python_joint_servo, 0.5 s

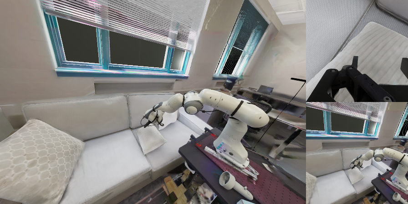R joints 40 81 -13 -71 86 175 109, 670 295 150, 43 21 -88, 46 -89 0, 84. Camera -106 819 946, 73 -53 -44, -53 -84 14
arm.servo_j([0.702, 1.413, -0.226, -1.240, 1.492, 3.055, 1.903])
arm.gripper.move(0.084)

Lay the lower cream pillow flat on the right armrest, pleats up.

arm.servo_j([0.713, 1.426, -0.235, -1.228, 1.506, 3.065, 1.892])
arm.gripper.move(0.083)
